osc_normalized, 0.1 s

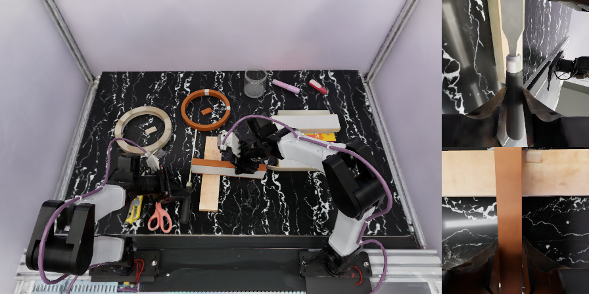R 292 -26 55, 3 68 -73, 100 -5 -1, 22. L 196 138 63, 28 -82 -49, -4 -52 85, 19. Camera -174 7 949, 52 2 -85, 1 -100 -2

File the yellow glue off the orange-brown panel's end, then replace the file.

[0.000, 0.000, 0.000, 0.000, 0.000, 0.000, 1.00, 0.052, -0.001, -0.005, -0.001, 0.003, 0.003, 1.00]
